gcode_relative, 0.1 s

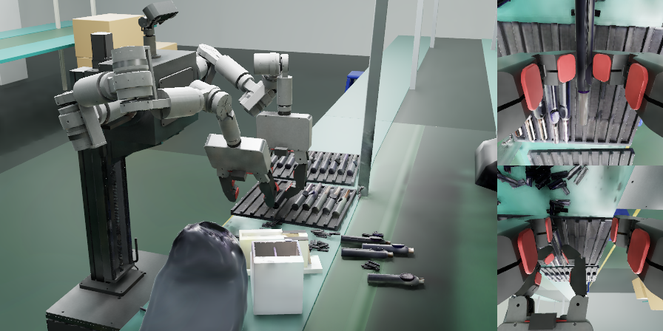R 362 -42 111, -2 57 -82, -100 -2 1, 106. L 427 89 71, 1 -1 -100, -100 2 -1, 3. Camera 935 -1681 852, -32 88 -34, 94 34 0

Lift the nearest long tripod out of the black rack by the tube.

T1 G91 G1 X4.9 Y5.0 Z2.5 A0.4 B-0.2 C0.4 S105.8
T2 G91 G1 X-0.1 Y0.1 Z2.1 A0.0 B0.0 C0.0 S0.0
